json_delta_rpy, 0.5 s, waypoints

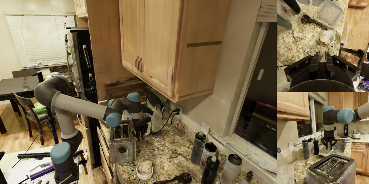R 479 -146 227, 7 -20 -98, -99 -17 -4, 19. Camera 127 -846 919, 39 82 -42, 90 -43 0

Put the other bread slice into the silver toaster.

{"arm": {"position": {"x": 8.0, "y": -69.2, "z": -88.2}, "rotation": {"roll": 11.5, "pitch": 4.6, "yaw": 29.7}}}
